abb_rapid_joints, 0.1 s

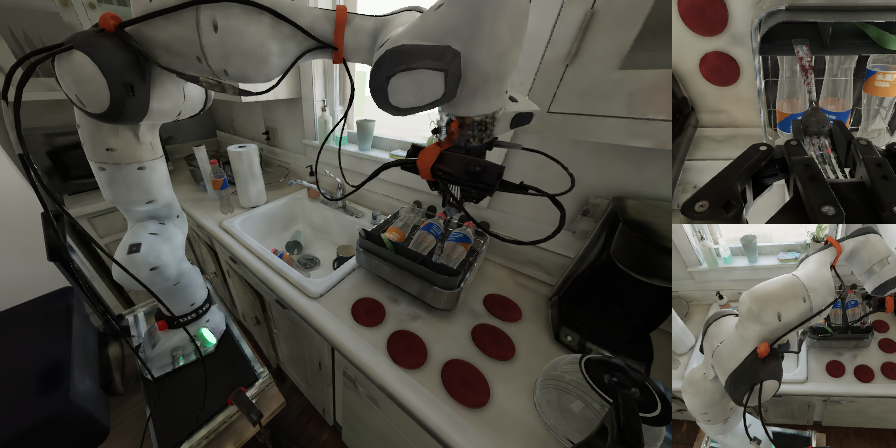R joints -22 6 -29 -94 24 111 -61, 482 -445 333, 40 4 -92, -7 100 1, 26. Camera 0 -594 563, 58 61 -54, 73 -69 0
MoveAbsJ [-22.1,6.3,-29.1,-94.3,24.4,111.3,-60.5], vmax, fine, tool0;
g_MoveTo 26.5;

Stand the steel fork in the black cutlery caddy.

MoveAbsJ [-21.7,5.6,-28.7,-100.6,25.0,118.1,-62.2], vmax, fine, tool0;
g_MoveTo 0.0;
